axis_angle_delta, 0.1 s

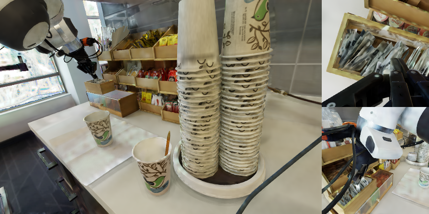R 614 369 189, 40 9 -91, 32 -94 4, 4. Camera 203 -516 329, 66 64 -39, 65 -75 -12

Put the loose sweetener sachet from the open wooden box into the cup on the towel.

position: 0.0 0.0 0.0; rotation: -0.90 0.09 -0.42 0.1; gripper: 0.0
